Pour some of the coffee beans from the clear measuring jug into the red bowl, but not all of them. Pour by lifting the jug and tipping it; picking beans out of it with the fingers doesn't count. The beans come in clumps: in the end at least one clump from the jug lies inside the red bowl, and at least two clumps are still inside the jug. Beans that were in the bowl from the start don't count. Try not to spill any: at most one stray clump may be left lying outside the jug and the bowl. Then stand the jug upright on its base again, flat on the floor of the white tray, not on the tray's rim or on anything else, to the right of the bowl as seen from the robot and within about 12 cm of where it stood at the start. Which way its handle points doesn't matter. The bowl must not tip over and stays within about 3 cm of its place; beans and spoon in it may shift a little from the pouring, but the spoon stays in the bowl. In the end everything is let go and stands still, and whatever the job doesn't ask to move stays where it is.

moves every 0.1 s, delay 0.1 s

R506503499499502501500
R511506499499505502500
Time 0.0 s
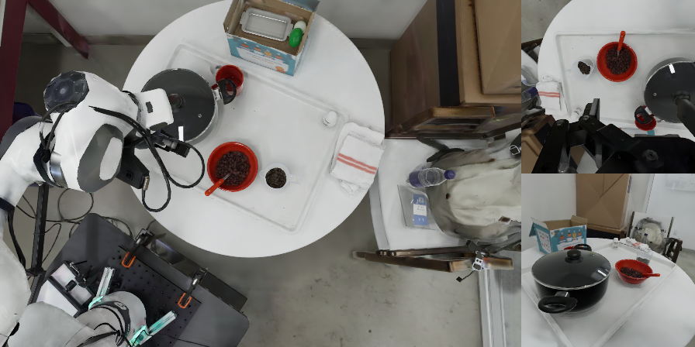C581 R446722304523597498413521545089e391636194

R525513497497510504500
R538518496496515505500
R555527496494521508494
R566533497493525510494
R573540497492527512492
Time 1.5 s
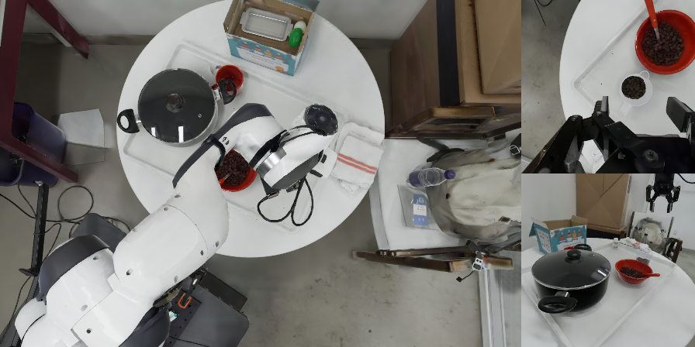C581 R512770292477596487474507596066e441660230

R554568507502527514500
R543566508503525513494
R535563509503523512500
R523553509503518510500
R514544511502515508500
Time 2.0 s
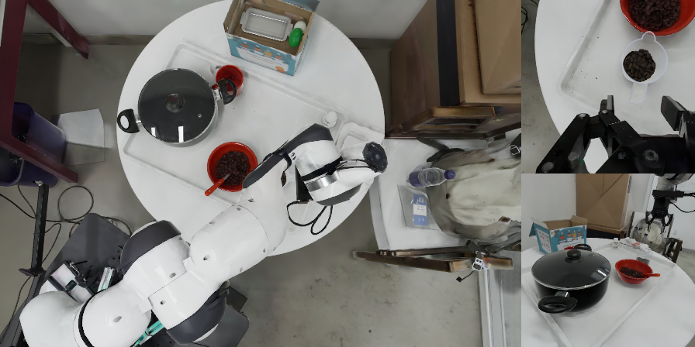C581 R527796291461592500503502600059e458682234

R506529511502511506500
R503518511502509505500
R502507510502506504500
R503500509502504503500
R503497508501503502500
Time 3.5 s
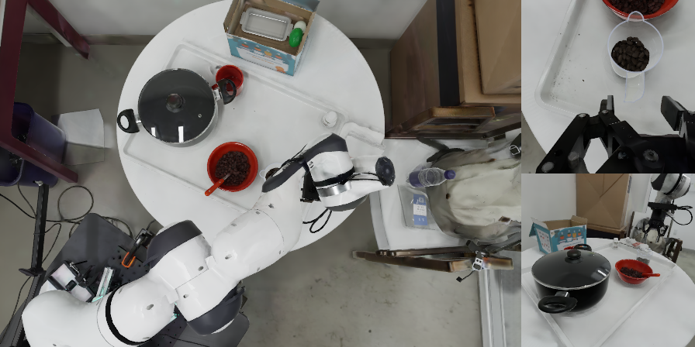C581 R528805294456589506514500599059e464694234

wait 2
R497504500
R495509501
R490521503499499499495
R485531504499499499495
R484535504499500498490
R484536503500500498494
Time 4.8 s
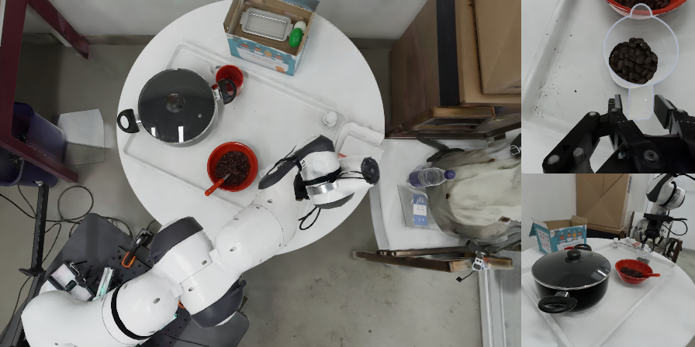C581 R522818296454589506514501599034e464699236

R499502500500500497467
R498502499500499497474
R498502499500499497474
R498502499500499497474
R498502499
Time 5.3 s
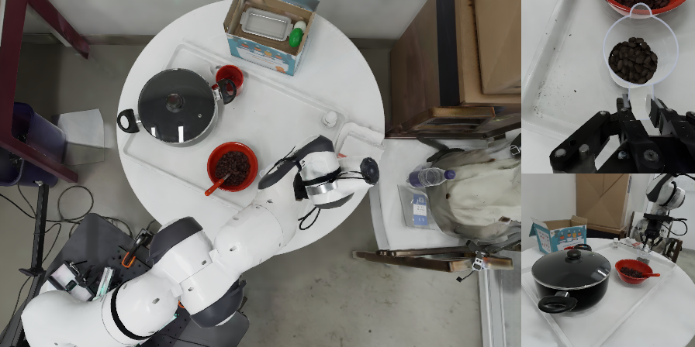C581 R522818296455589506514500599026e464698236

R498502499
R498501498
R498502498
R498495498
R498489497
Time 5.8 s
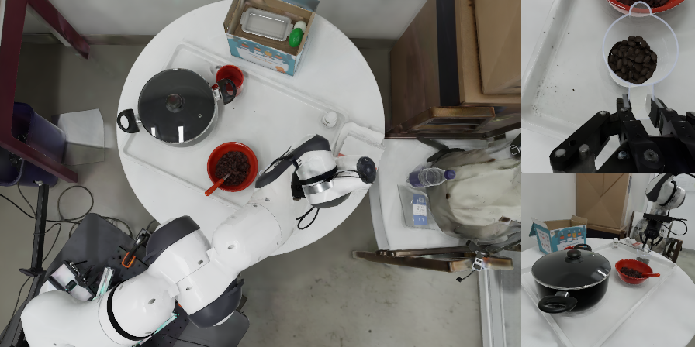C581 R522818296457590506514500599026e463695236

R499472497
R500455497
R500443497499501495490
R496436496497502489490
R491443495495503481490
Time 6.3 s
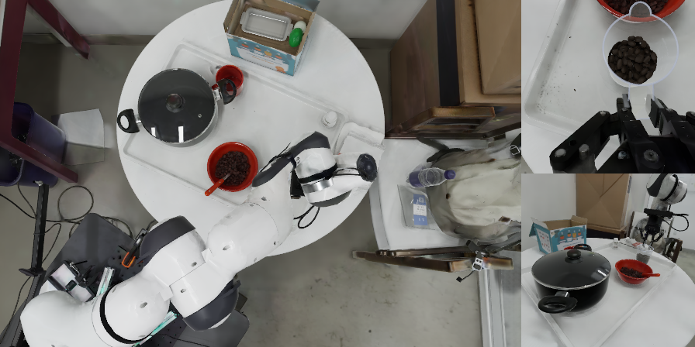C581 R523808298462592506514499599026e459687236

R485452493493503475490
R478462491492504471490
R473468490491504470490
R470472490491504470490
R469474491492504470490
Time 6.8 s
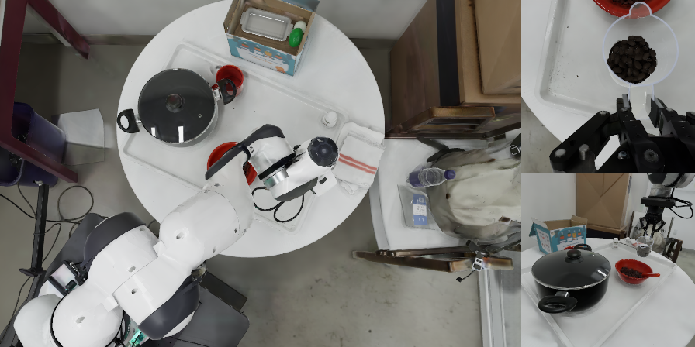C581 R518797299498600499517501598026e442667238

R468476494492505469490
R467479496493505470490
R469482500494504472490
R472485502495504474490
R481487503496503480490
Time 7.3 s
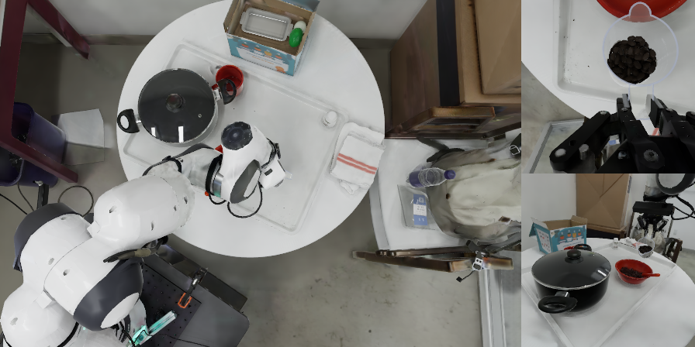C581 R506793298535593489522503597026e422657243

R490488503497503484490
R501489503498502490490
R509490503498501493490
R513492504499501495490
R514492505499500496490
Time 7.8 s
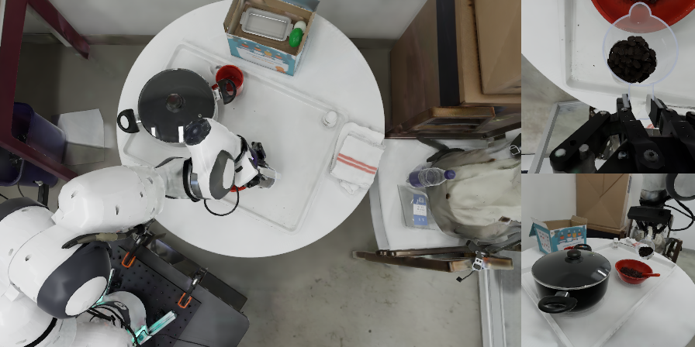C581 R500792297544589486525503597026e413656246

R512493506499500496490
R511493507499500497490
R510494508499500497490
R509495507
R507497504
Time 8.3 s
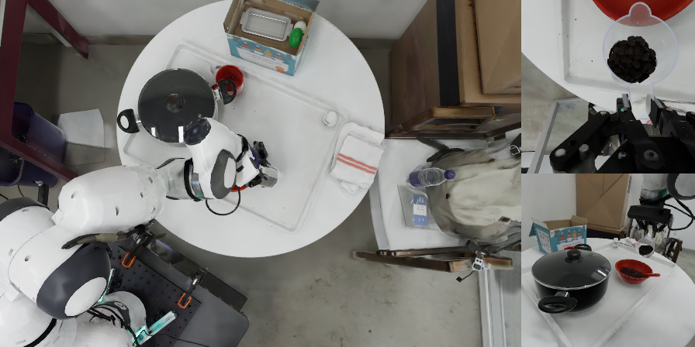C581 R502790299546588487525502597026e413656246

R505500500
R503502499
R501502499
hold
hold
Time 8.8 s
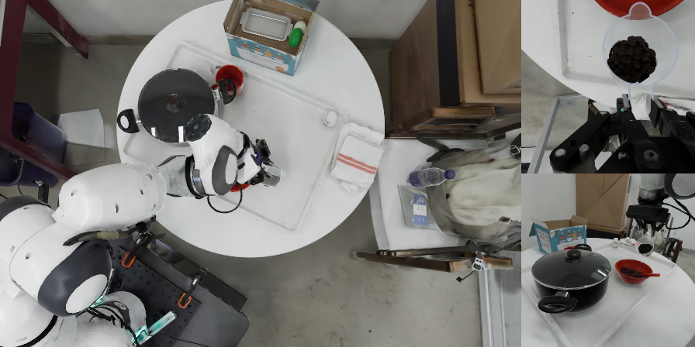C581 R503790299548587485525503597026e413656247

hold
hold
hold
hold
hold
hold
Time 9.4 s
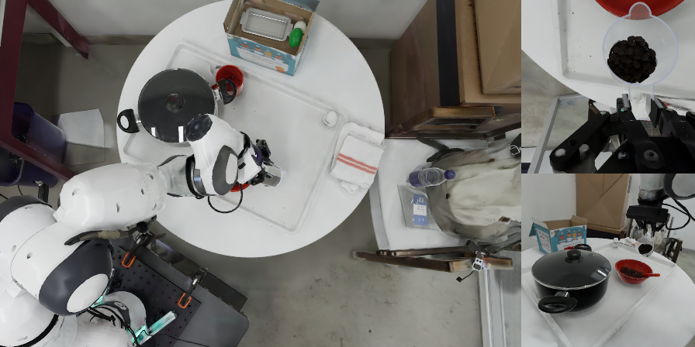C581 R503790299547587485526503597026e413657247

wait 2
R496499500499500497490
R492499501499500494490
R482499503497501486490
R474500504496502479490
R466502505494503474490
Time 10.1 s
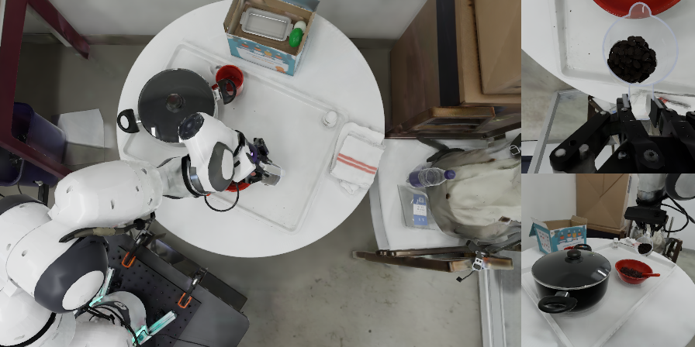C581 R500789300555582483527502596026e406658249

R464503507494503471490
R468500507493502469490
R473497507493501468490
R481493507493500470490
R487491509494499472490
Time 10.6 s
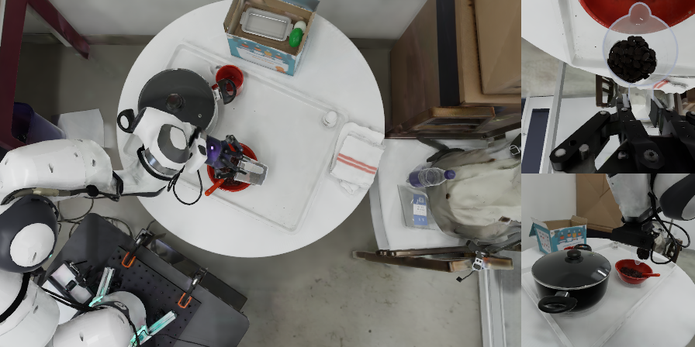C581 R485791302578557473531502595026e385667258

R493490510495498476490
R497490510495498480490
R500491509497498485490
R501492507498499488490
R502494505499499492490
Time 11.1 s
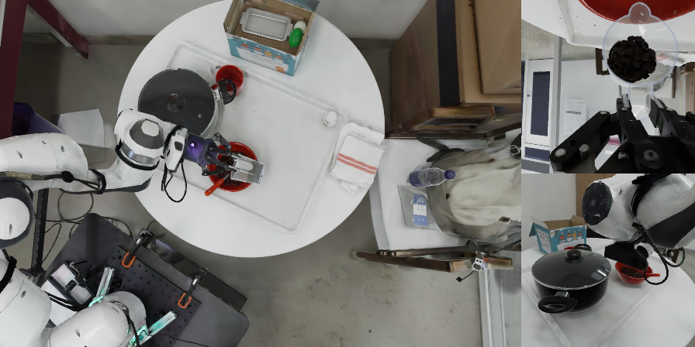C581 R481790304589536472530501595026e372677262

R502494504499500495490
R502495503
R501495503
R501496502
R501496502
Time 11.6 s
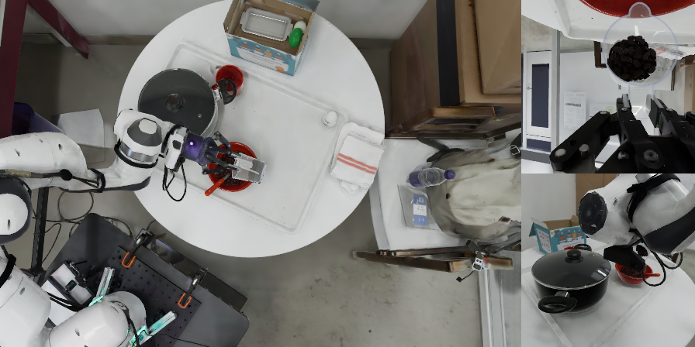C581 R481789304590533471530500595026e370679263

R501497501
R500497500
hold
hold
hold
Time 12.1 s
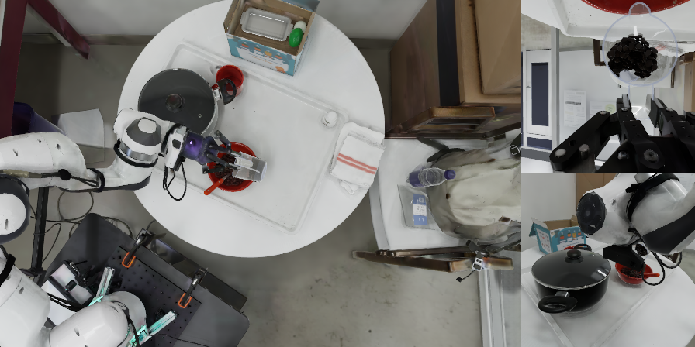C581 R481788305591532472530500595026e369680263

hold
hold
hold
hold
hold
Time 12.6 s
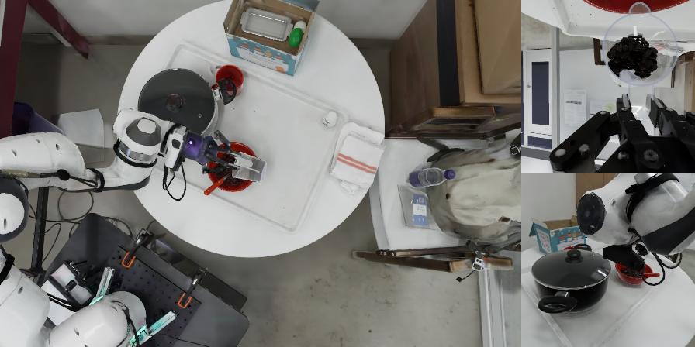C581 R481788305591531471530500595026e369680263

hold
R503501499501500504490
R506502498502500507490
R514503496505500515490
R520506492507500523490
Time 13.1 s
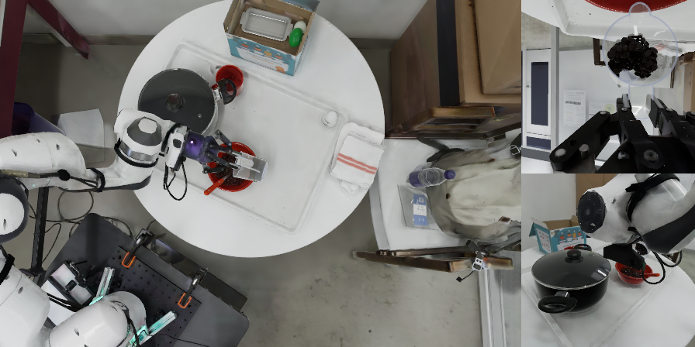C581 R483788305590534472529501596026e372678262

R528506487510500532490
R532504484512501538490
R535500483513500542490
R534496484514499544490
R530494488515498544490
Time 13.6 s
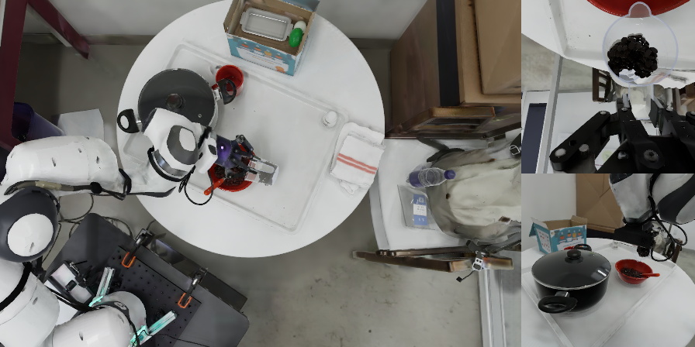C581 R499792300569568476529503596026e393667257

R528492493516497543490
R527492498516496542490
R529492503516495540490
R530497506514494539490
R530503506512494539490
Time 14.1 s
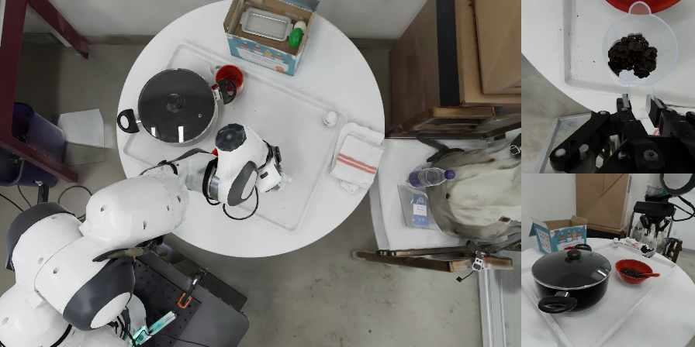C581 R511792294523597491526503597026e427658241

R528510508511494539490
R527517511511495538490
R524527514510496537490
R522535515509497537490
R519544516507498529490
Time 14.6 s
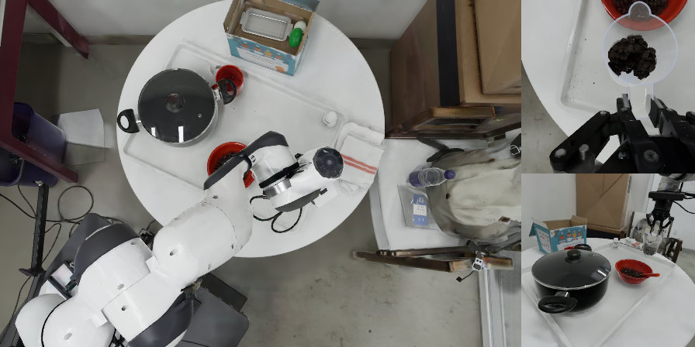C581 R518795292474597503518501598026e448668233

R518551515505499522490
R514550514503500513490
R511545512501501507490
R508534510500501504490
R507525508
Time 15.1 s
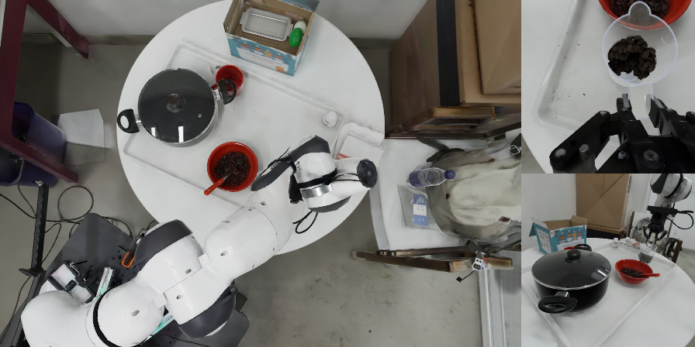C581 R520812294457590507515500599026e461688234

R507517506
R507513503
R506511502
R505510501
R504507501499503501518
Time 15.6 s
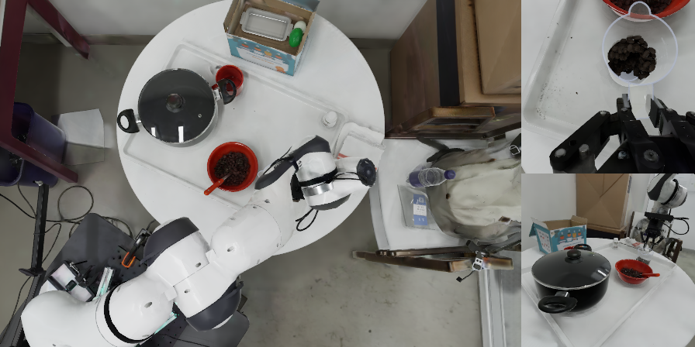C581 R521817296456590507514500599026e463694236

R504505500499503501518
R504503500499503501518
R504502501499503501512
R504503500
R504503500
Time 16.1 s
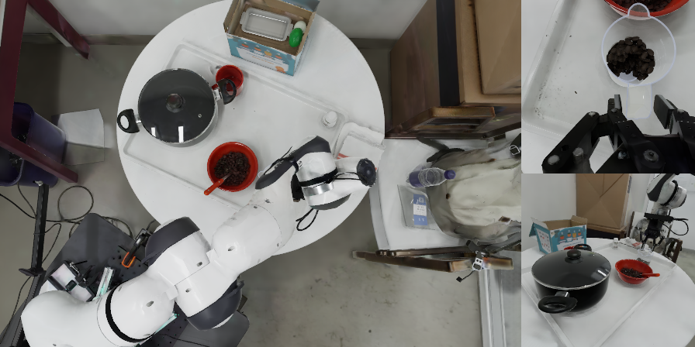C581 R521817296456590507514500599044e463695236

R503503500
R503503500
R502502500
hold
hold
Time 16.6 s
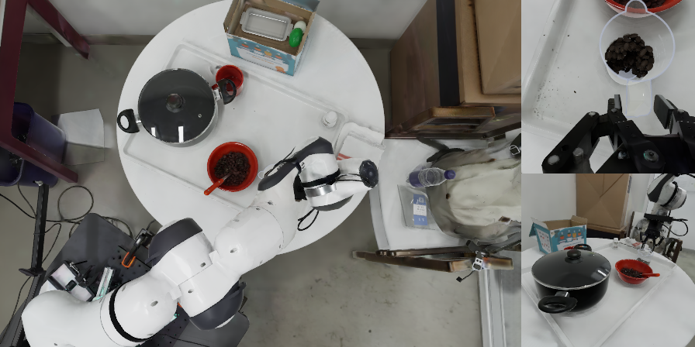C581 R522818296455589508517500599044e464697235

hold
R501494498500499499512
R504490497500499499512
R508476496500499499523
R512462495499499499514
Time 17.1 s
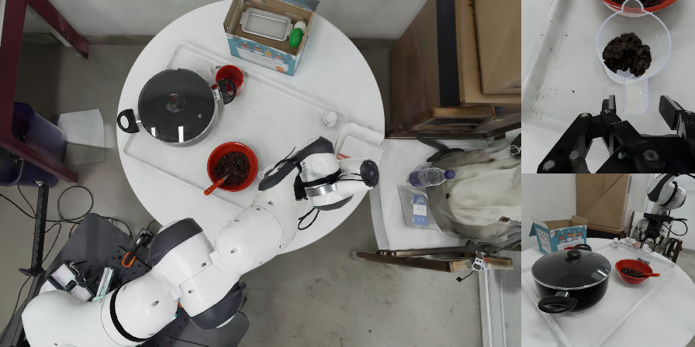C581 R523817296456589508518500598057e464696235

R513447494499499499525
R514437493499499499517
R510441493499499499516
R507450492499499499507
R502469493498499499506
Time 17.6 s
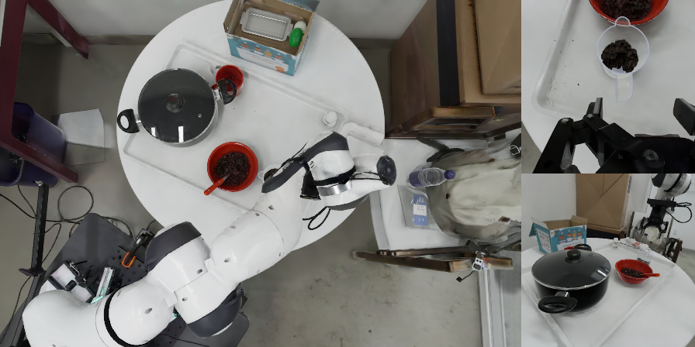C581 R529798296456589509518499598089e464692233

R499485493
R497495494
R497499494
R497499495
R497499496
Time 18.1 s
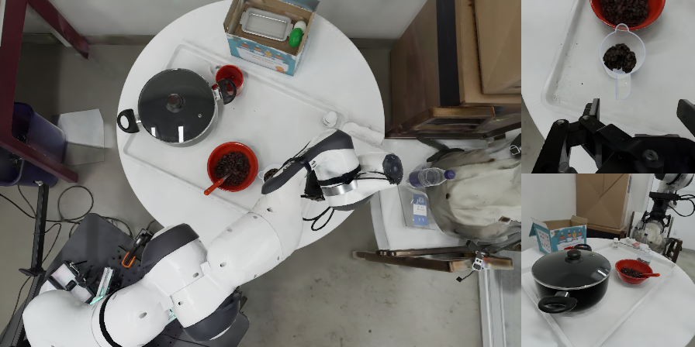C581 R529794295456589508517500598089e463689232

R496499497
R496499497
R497498498
R498498499
hold
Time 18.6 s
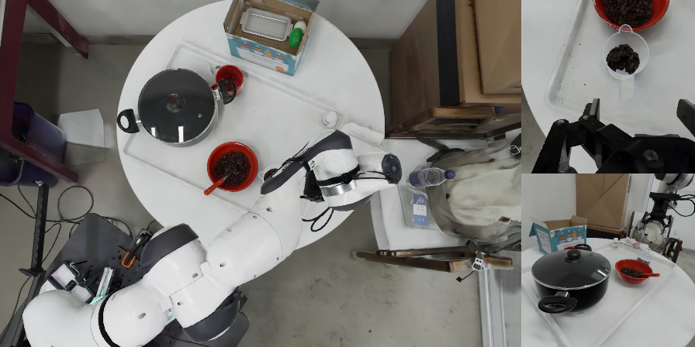C581 R528794295456589507517501599089e463689232

hold
R502501500
R503502500
R503502501
R502502501
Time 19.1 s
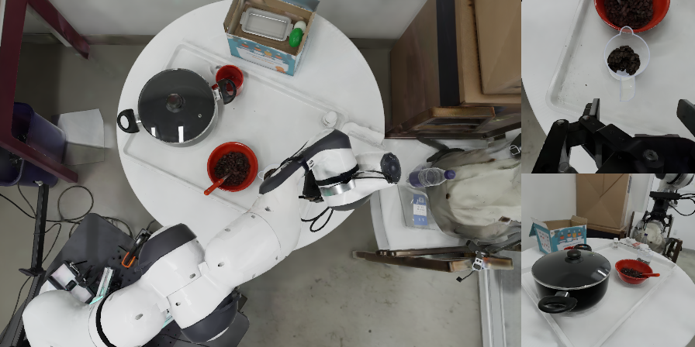C581 R528794294456590507517501599089e462687232

R501501501
hold
hold
hold
hold
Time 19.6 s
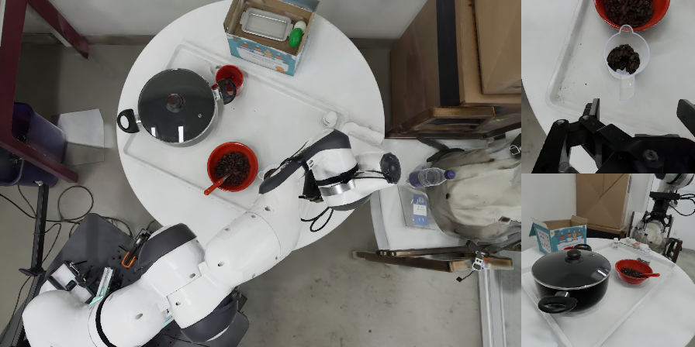C581 R528794294456590507517501599089e462687232

hold
hold
hold
hold
hold
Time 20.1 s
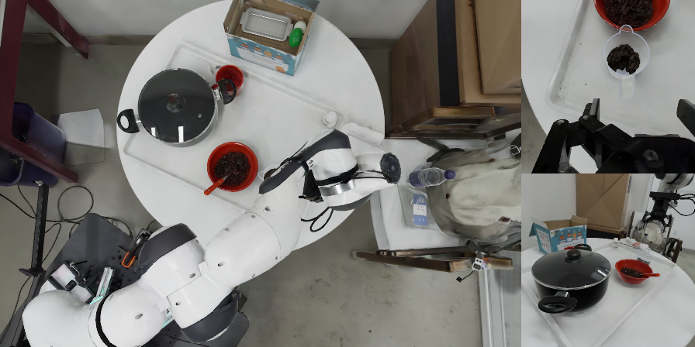C581 R528794294456590507517501599089e462687232

hold
hold
hold
hold
hold
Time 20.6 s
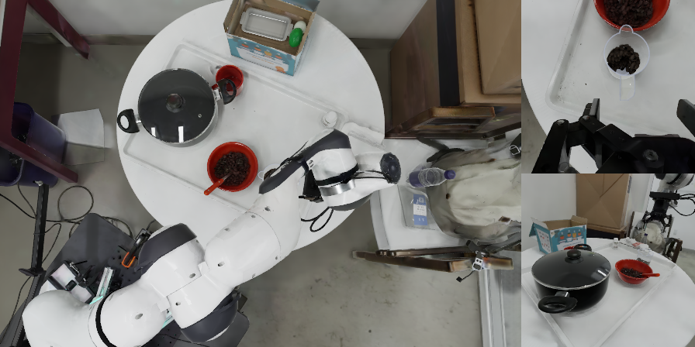C581 R528794294456590507517501599089e462687232

done
